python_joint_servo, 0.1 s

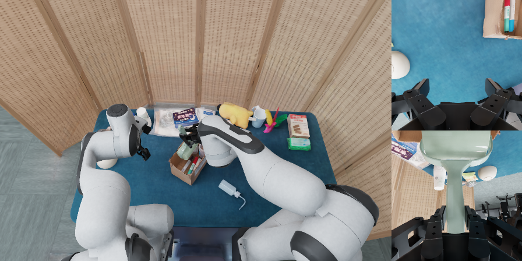R joints 37 -21 9 -148 102 163 25, 383 118 343, 38 75 -54, -89 45 0, 27. L joints 10 -44 4 -161 3 117 -7, 297 327 276, -1 0 -100, -44 -90 0, 85. Camera -145 39 1226, 52 3 -85, 7 -100 1
right.servo_j([0.638, -0.369, 0.151, -2.589, 1.782, 2.846, 0.435])
right.gripper.move(0.027)
left.servo_j([0.180, -0.765, 0.066, -2.810, 0.055, 2.043, -0.123])
left.gripper.move(0.085)

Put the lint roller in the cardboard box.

right.servo_j([0.636, -0.359, 0.153, -2.592, 1.815, 2.839, 0.399])
right.gripper.move(0.000)
